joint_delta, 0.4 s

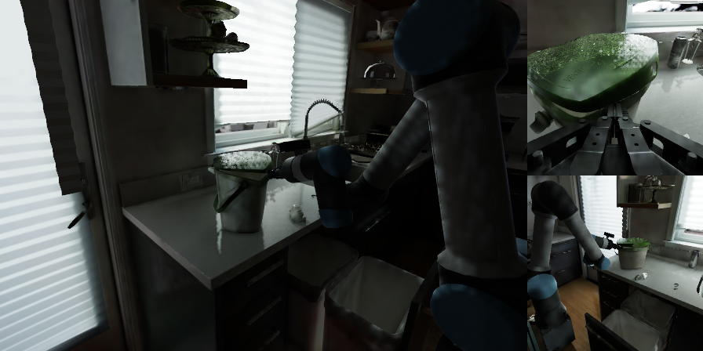R joints -184 -71 133 -219 -92 1, 597 85 223, 92 -10 -38, -11 -99 0, 1. Camera -34 624 479, 75 -59 -30, -62 -79 3

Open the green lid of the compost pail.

R528425443627474510499
